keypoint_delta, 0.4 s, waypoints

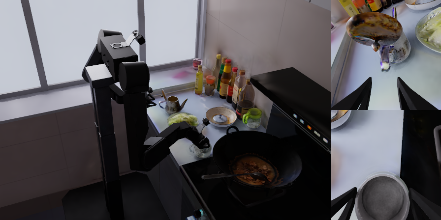R 202 1162 1403, 61 73 31, 46 -1 -89, 79. L -71 1157 1780, 80 47 38, 23 35 -91, 40. Base. Camera 1246, 0 56 83, 100 0 0

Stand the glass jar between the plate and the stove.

R499502499520501462481502534 L501500499499503499497498507 B500500500
